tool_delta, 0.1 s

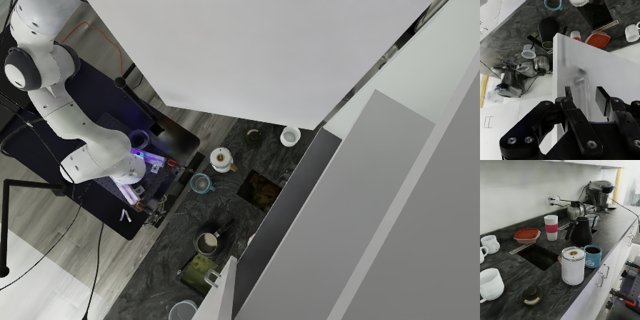R -218 720 394, 26 64 -73, 94 0 33, 37. Camera 1327, -1 99 16, 100 1 0

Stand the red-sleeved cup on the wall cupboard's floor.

R497422507487500486500
